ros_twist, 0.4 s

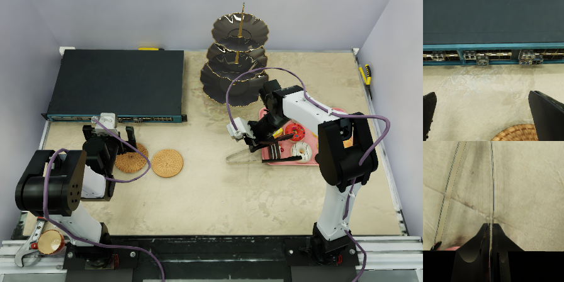R 313 -130 38, -19 53 -83, 95 32 -1, 2. L 370 299 54, 97 -2 -23, -2 -100 -3, 88. Camera -147 16 954, 47 -2 -88, -2 -100 1

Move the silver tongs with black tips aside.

right_twist: {linear: {x: 0.000, y: 0.000, z: 0.060}, angular: {x: 0.00, y: 0.00, z: -0.01}}
right_gripper: {position: 0.000}
left_twist: {linear: {x: 0.000, y: 0.000, z: 0.000}, angular: {x: 0.00, y: 0.00, z: 0.00}}
left_gripper: {position: 0.088}
